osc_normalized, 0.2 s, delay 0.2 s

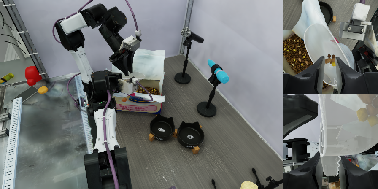R 84 117 315, 46 87 -19, 4 -23 -97, 26. L 166 56 357, 36 -62 -69, -86 -51 1, 17. Camera 8 -529 843, 24 65 -72, 94 -34 0

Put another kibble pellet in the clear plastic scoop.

[0.000, 0.000, 0.000, 0.000, 0.000, 0.000, 1.00, 0.049, 0.130, 0.056, -0.008, -0.002, -0.012, 0.61]
